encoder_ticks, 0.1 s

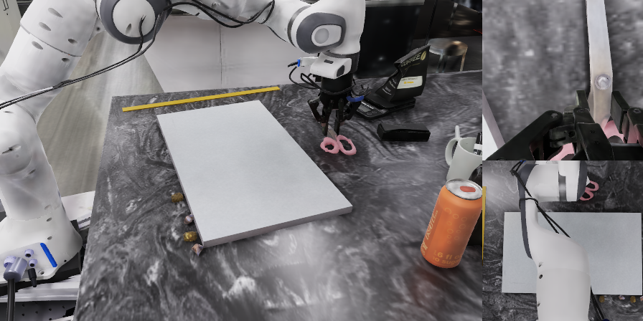R joints 2 39 -2 -75 1 113 103, 735 4 26, 1 -3 -100, 97 -24 1, 26. Camera 192 -803 553, 28 78 -55, 94 -34 0
2074,2486,2022,1199,2054,3335,3226,26

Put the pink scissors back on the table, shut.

2067,2506,2028,1217,2073,3331,3228,0
